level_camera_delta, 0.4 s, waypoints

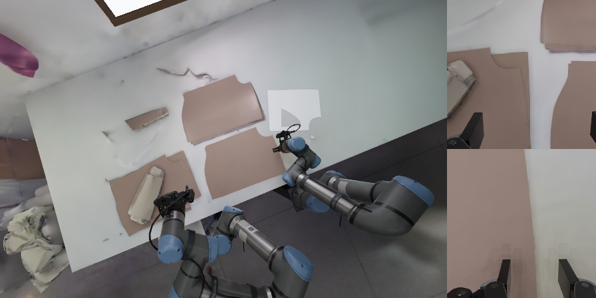R 386 1210 103, 1 100 0, 97 -1 26, 42. L -205 813 -122, -17 88 44, 93 -1 37, 88. Camera 1238, 0 100 8, 100 0 0

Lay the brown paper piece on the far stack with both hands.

R497501495500490501499 L484589529489505493500
